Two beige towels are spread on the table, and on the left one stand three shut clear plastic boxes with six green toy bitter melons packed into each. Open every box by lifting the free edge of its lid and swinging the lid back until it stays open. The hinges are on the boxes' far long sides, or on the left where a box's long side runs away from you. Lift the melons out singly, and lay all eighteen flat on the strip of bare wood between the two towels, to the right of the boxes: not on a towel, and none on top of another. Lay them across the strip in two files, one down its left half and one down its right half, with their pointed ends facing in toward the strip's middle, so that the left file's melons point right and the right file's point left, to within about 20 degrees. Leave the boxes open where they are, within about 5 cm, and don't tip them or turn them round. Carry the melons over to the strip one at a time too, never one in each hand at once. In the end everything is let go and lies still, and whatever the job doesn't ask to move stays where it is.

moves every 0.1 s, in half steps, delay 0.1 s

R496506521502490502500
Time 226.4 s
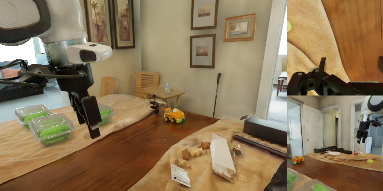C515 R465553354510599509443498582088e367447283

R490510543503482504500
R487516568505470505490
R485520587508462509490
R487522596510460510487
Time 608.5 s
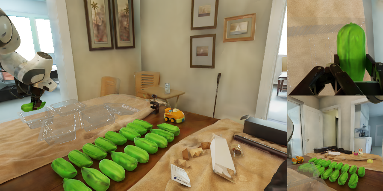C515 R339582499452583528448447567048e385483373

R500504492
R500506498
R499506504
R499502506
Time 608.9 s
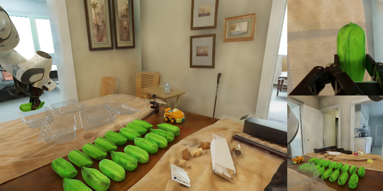C515 R339582497452583528448447567048e385481372

R500500508
R499500506
R499500506
R497502507
R497502507
R497502507
R499502506
R499502506
R499502506
R499502506
R499502504
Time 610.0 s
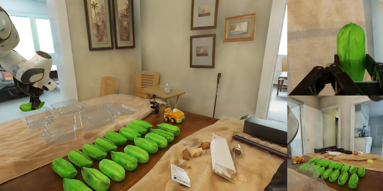C515 R339582498452583528448447567048e385482372

hold
hold
hold
hold
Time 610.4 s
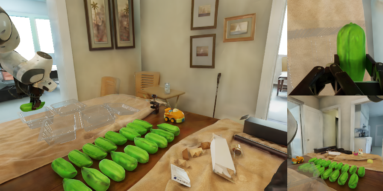C515 R339582498452583528448447567048e385482372

hold
R512500479494504499490
R524500458490510500490
R540500435486516501490
R556498411482522500490
R567492397479524498490
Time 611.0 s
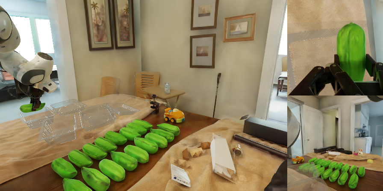C515 R341583496451583527451448570048e386481371

R572488388479526498490
R572486382479528496490
R572488380479528496490
R570488380479528496490
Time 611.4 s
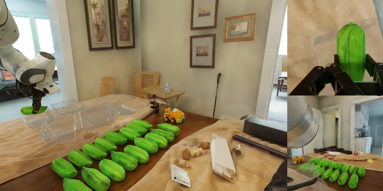C515 R349584485453585525460454579048e388473366

R570488380479528496490
R570488382481528496490
R570488382481530496490
R568488382481530496490
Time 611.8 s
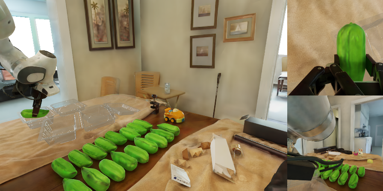C515 R357584472455587522470462587048e390465358

R566488383481530496490
R566486383483530497490
R567486385483530497490
R567486385483530497490
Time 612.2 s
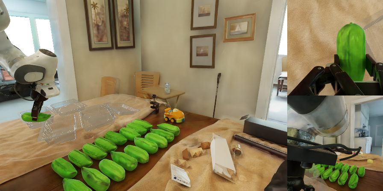C515 R366584459458589519481470594048e390459351

R565486387483530497490
R563484386483530497490
R561484388483530497490
R559484386483530497490
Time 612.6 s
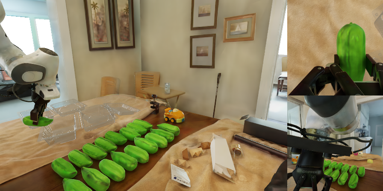C515 R375584447461590518493478597048e391453343

R559484386483530497490
R559484386483528497490
R559484386483528497490
R561484384483528497490
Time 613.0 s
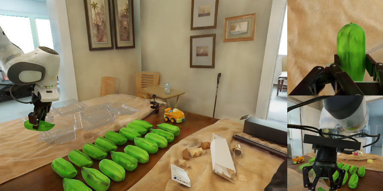C515 R383584435464592516506485599048e391449335

R559484384483528495490
R558484382483526495490
R558486382483526495490
R557486385483526495490
